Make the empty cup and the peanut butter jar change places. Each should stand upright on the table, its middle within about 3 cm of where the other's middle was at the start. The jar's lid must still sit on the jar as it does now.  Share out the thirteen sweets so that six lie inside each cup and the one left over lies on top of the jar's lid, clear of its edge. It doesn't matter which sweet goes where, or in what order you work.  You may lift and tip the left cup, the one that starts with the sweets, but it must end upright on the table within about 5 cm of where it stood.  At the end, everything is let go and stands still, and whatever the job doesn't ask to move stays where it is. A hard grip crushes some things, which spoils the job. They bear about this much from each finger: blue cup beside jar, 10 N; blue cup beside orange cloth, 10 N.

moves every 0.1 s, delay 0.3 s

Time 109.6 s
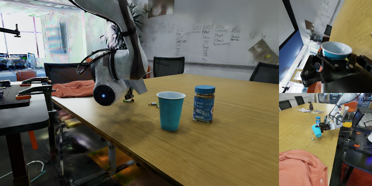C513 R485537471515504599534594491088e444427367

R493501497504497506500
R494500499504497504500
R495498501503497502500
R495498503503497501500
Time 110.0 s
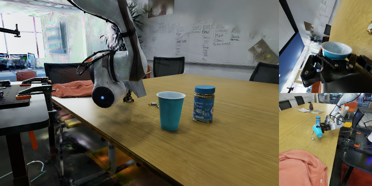C513 R485539468515504599526596492088e443427366

R495497503503497500500
R495497503503497500500
R497498503503498500500
R499498502
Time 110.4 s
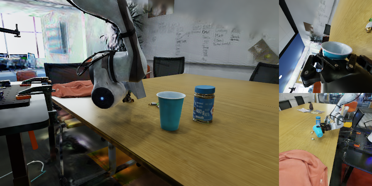C513 R484539468514504599525597492088e443427366

R501499502
R501498501
hold
hold
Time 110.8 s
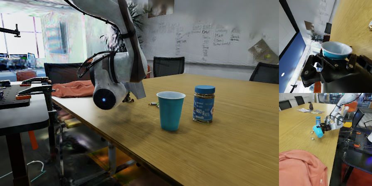C513 R483539469512502599525597495088e443428366

hold
hold
hold
hold
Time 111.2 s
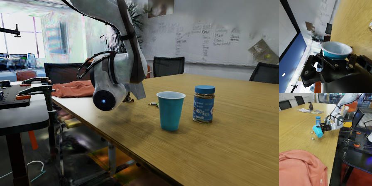C513 R483538469513501599525597496088e443429365

R499502498500500505500
R499503497501500510500
R498504495501500515500
R498506494501500517500
R498507493501500518500
R498507492501500518500
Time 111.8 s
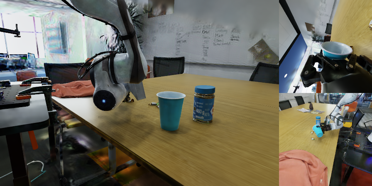C513 R483538469513501599518598497088e443429365

R498507492501500518500
R498506493502500518500
R499505495501500512500
R499504496501500507500
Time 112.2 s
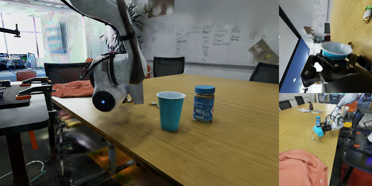C513 R483540467513502599500600498088e443429364

R500503498500500503500
R500502498
R500502498
R500502498
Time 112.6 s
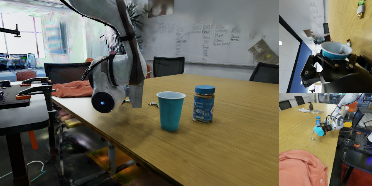C513 R483540466513503599490599499088e443429364

R500502498
R500502499
hold
R500501502
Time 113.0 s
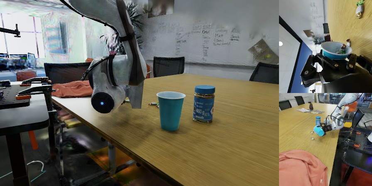C513 R483540466513502599489599499088e443429364

R499501502
R500501502
hold
hold
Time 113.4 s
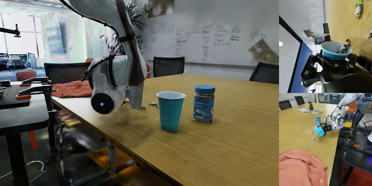C513 R483541465513503599489599499088e443429364

hold
hold
hold
hold
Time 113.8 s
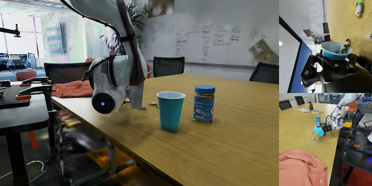C513 R483541466512503599489599499088e444430365

hold
R500499499501500501500
R500499498501500502500
R500499498502501512500
R500500498503501521500
R500500499501500508500
R500500500499500491500
R500500500498500488500
R499500500498500490500
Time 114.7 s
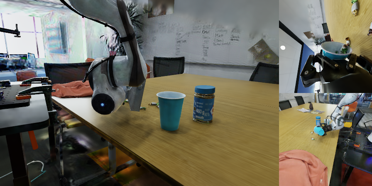C513 R483541465513502599476597501088e444430365

R499500500499500494500
R499500500499500496500
R499500500499500497500
R499500500499500497500
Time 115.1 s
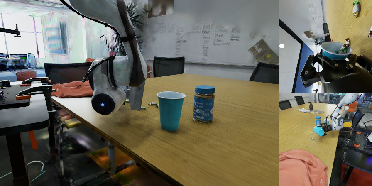C513 R483541465513502599484599500088e444430365

hold
hold
hold
hold
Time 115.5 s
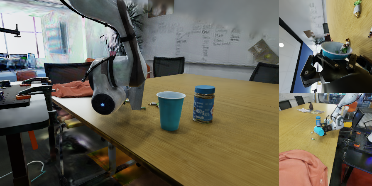C513 R483541465513502599486599500088e444430365

hold
R499499499
R499498498
R499498498500500502500
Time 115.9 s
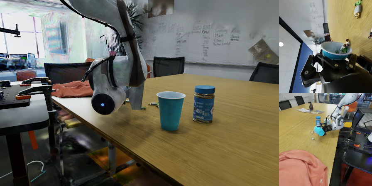C513 R483541465513502599487599499088e444430365

R499498498500500503500
R498498498502500516500
R499498498503501529500
R499498498501500511500
R499498498498500488500
R499497498498499484500
R499497498498500488500
R500498498499500495500
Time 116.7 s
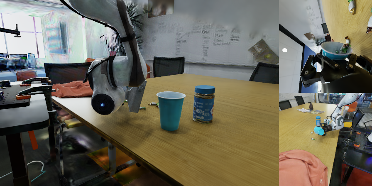C513 R483541465513502599477597501088e444430365

R500498498
R500498498
R500498498
R499498499
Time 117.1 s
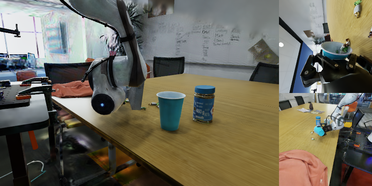C513 R483541465513502599487599499088e443429365

R499498499
R499498499
hold
hold
hold
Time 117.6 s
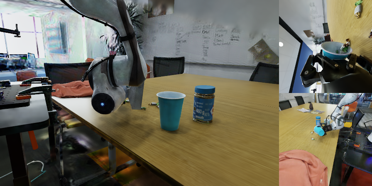C513 R483540465512502599487599499088e443429365

hold
hold
hold
R500498499
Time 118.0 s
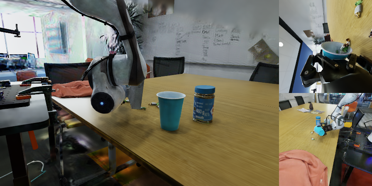C513 R483540465513503599487599499088e443428365

R500496498
R500496498501500506500
R500496498502500512500
R500497499503500524500
R500497500505501534500
R501497500502500508500
R500497501498499479500
R500497501498499476500
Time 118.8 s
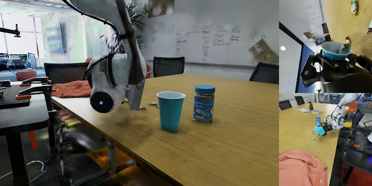C513 R483540464513503599470595501088e443428365

R500498501499499483500
R500498501500499492500
R500498501500499496500
R500498501
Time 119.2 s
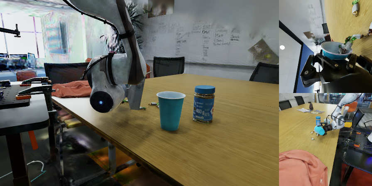C513 R483540464513503599484599499088e443427365

R500498501
R500498501
R499499501
R499499501
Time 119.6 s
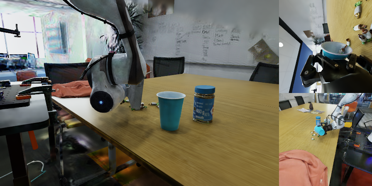C513 R483540464513503599487599499088e443427365

R499499501
hold
hold
hold
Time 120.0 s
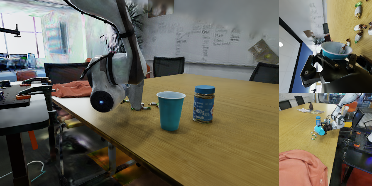C513 R483539464513503599487599499088e443427365

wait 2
R499493504500499495500
R499486506499498489500
R500481514498497482500
R500477521498497478500
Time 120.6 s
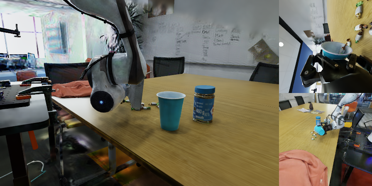C513 R483539464513502599488599499088e443427365

R500479527497497475500
R501483531497497475500
R502489532496498475500
R504494533495499475500
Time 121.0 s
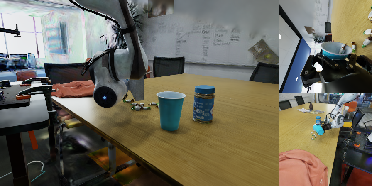C513 R483532469510500600509600499088e443425367

R507497534495500474500
R509499534495501474500
R512501535495501474500
R513503535495501474500
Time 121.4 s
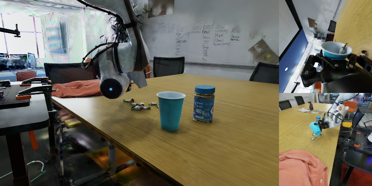C513 R481528479505499600536593499088e444423371

R514504536496501474500
R514506536496501475500
R514508537497501475500
R515509537497502475500
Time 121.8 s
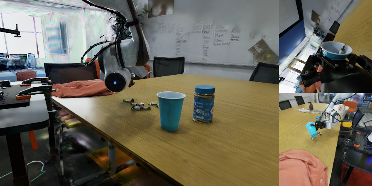C513 R481526489502500600560580499088e445422376

R515512538498502475500
R516513538498502475500
R516515538499502475500
R517517538499503475500
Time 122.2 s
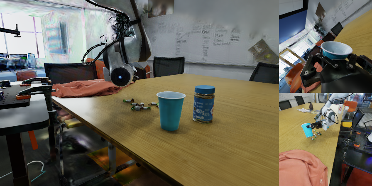C513 R482525500499502600580560500088e446423383

R517518537499503475500
R517520537500503476500
R516518527500504484500
R517520524500504485500
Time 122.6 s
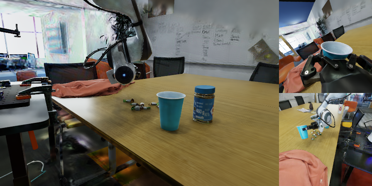C513 R482526510496503600593535502088e447426389

R517520520500504486500
R517520519499504487500
R516519516499504491500
R515519513499504493500
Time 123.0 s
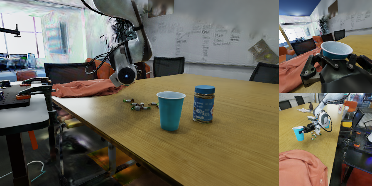C513 R482528518495503600599516504088e448430394

R514520510499504495500
R514521508499505496500
R513522507499504497500
R512522507499504497500
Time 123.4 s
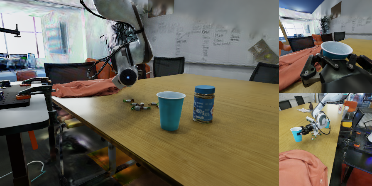C513 R483530522495503600600506505088e448433397

R512522507499504497500
R511520506499504498500
R511518504499504499500
R511516502498504500500
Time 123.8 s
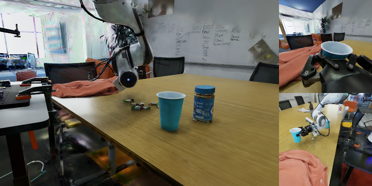C513 R484533523495502600600501505088e448436398

R511514501498504501500
R511513501498503501500
R511513501498503502500
R509511501499503502500
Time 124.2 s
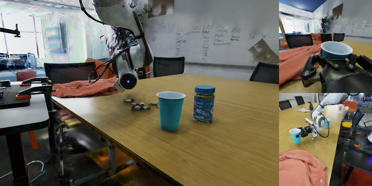C513 R484534524496502600600499504088e448438399

R506508501499502502500
R503504502
R502501502
R501498502
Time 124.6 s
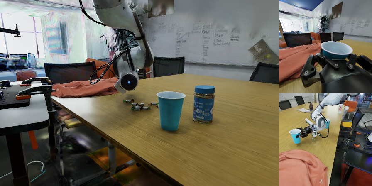C513 R486537524497504600600499503088e449439399

R501497501
R500497500
R500498499
R499499498
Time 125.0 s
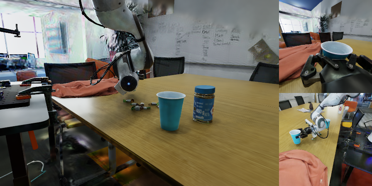C513 R487538525498504600600500502088e449441400

R499499498
R499499498
R499499498
R499499498
R499499498
R499499498
R499499498
R499499498
R499499498
R499499498
R499499498
R498500499
R498500499
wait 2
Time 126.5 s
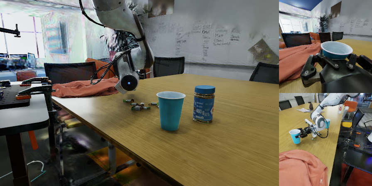C513 R487537525498504600600500502088e449440400

hold
hold
hold
R502504503
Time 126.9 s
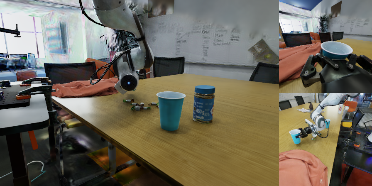C513 R487537524498504600600501502088e449440400

R504508506498501500500
R504513507497501500500
R504518508496500500500
R504521509495500499500
R504524509495500499500
R505528507491500499500
R505532505488500499500
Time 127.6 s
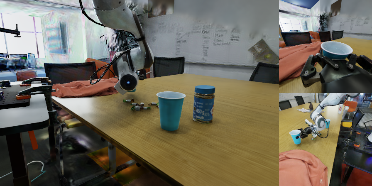C513 R487540524499508600600501501088e448440401

R505535504485500499500
R505535503483500499500
R504526504487500499500
R504515506492500499500
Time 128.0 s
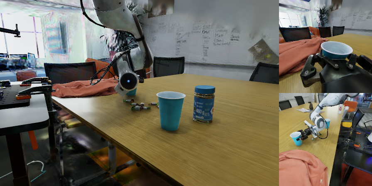C513 R487547524499518598600501501088e448440404

R500507492496500500500
R496504477
R491502463498499499500
R486498455498498498500
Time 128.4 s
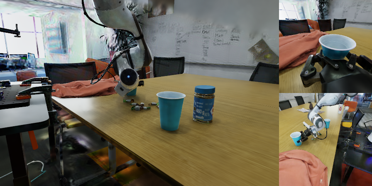C513 R487552524499529596600501501088e447439406

R486495461499497497500
R486492465495492494500
R486490469490487491500
R489488471485482488500
